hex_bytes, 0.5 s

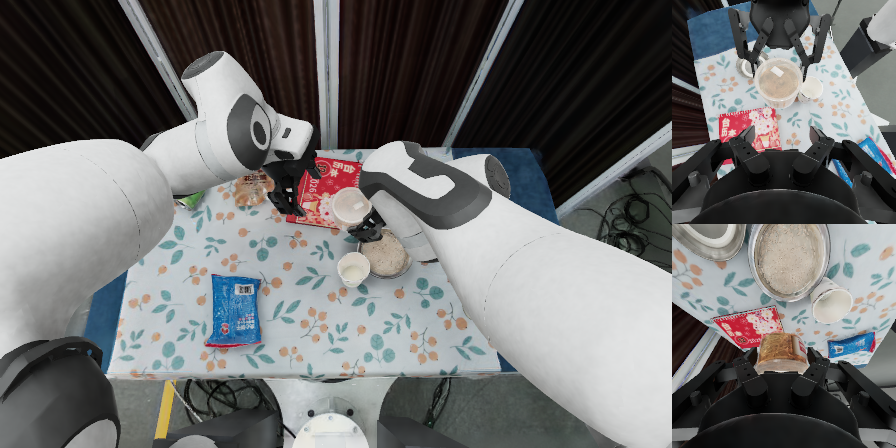R 55 709 327, -53 82 21, -37 0 -93, 76. L -51 676 356, 40 91 -14, -32 0 -95, 85. Camera 878, 1 92 39, 100 -1 0

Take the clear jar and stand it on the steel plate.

A8A6767678DE7FC93892679F7FE67F800800800001
